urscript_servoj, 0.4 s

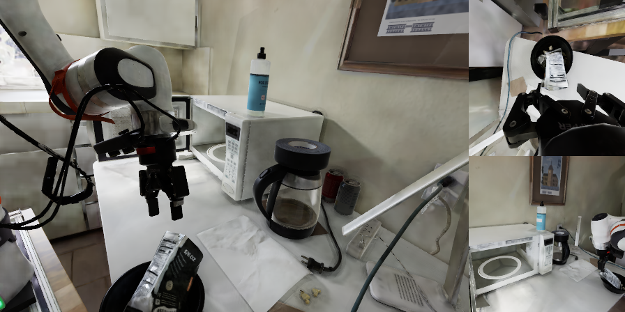R joints -23 -21 7 -169 -38 141 14, 273 -156 159, -15 -40 -91, -3 92 -40, 88. Camera 59 -511 468, 71 60 -37, 67 -74 8
servoj([-0.4034, -0.3665, 0.1149, -2.9452, -0.6673, 2.4641, 0.2357])
rq_move(0)

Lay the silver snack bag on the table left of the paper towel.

servoj([-0.4219, -0.3426, 0.1082, -2.9383, -0.7005, 2.4845, 0.2197])
